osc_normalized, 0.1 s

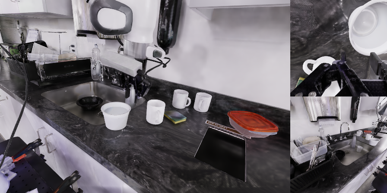R 435 -165 272, 12 14 -98, 2 99 14, 45. Camera 31 -470 490, 79 48 -38, 55 -83 8

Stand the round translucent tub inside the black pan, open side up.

[-0.054, 0.003, -0.020, 0.010, -0.017, -0.001, -0.01]
